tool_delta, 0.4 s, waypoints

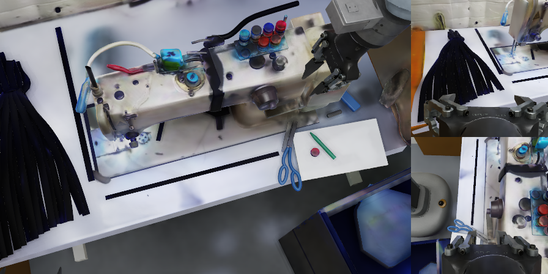R 187 825 356, -30 95 -10, -30 0 95, 34. L -323 966 46, 1 59 81, 100 -2 0, 103. Camera 1095, 0 95 30, 100 0 0

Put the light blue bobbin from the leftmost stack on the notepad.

R536570477499499500501
